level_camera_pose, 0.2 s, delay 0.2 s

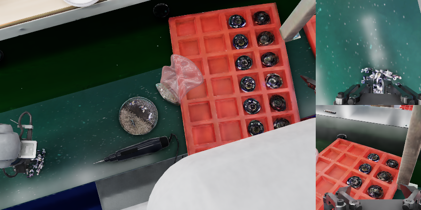R 416 890 317, -49 61 63, 79 0 61, 89. L -363 1059 89, 0 100 0, 1 0 -100, 18. Camera 1084, 0 97 23, 100 0 0
R604723329451561563579500561089 L409765272500600500501500400018

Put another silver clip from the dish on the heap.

L416762275500600500499500400018
